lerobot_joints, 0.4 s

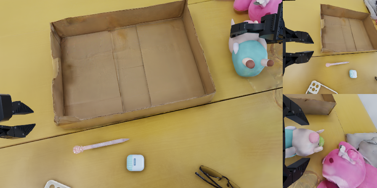R joints -45 -46 20 -65 -93 66 -31, 609 -404 53, 48 13 -87, -23 -94 -26, 108. L joints -16 61 -10 -123 -12 30 -80, 445 263 135, 31 -35 -88, -94 3 -34, 27. Camera 158 40 761, 42 -10 -90, -22 -97 0
{"right_j1.pos": -45.5, "right_j2.pos": -46.4, "right_j3.pos": 19.8, "right_j4.pos": -64.9, "right_j5.pos": -92.6, "right_j6.pos": 66.0, "right_j7.pos": -31.5, "right_grip.pos": 100, "left_j1.pos": -15.9, "left_j2.pos": 60.5, "left_j3.pos": -9.8, "left_j4.pos": -122.5, "left_j5.pos": -11.6, "left_j6.pos": 29.6, "left_j7.pos": -80.0, "left_grip.pos": 25}

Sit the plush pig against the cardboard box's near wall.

{"right_j1.pos": -48.4, "right_j2.pos": -43.6, "right_j3.pos": 24.3, "right_j4.pos": -58.5, "right_j5.pos": -85.9, "right_j6.pos": 63.4, "right_j7.pos": -24.0, "right_grip.pos": 68, "left_j1.pos": -15.9, "left_j2.pos": 60.5, "left_j3.pos": -9.8, "left_j4.pos": -122.5, "left_j5.pos": -11.6, "left_j6.pos": 29.6, "left_j7.pos": -80.0, "left_grip.pos": 26}
